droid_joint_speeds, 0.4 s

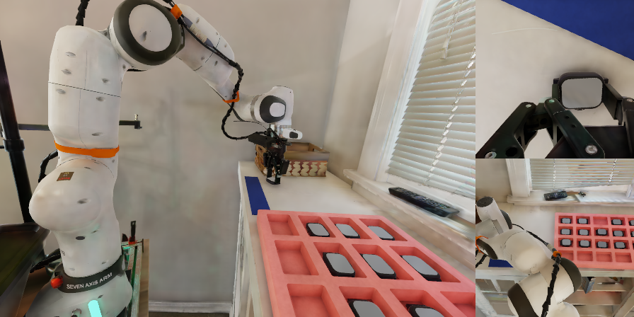R joints 4 8 10 -112 -3 121 11, 576 130 20, 1 -1 -100, -5 100 -1, 52. Camera 150 -474 286, 39 89 -26, 92 -38 7

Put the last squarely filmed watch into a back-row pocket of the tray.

[-0.10, -0.12, -0.02, 0.14, 0.03, -0.27, -0.09, 0.87]
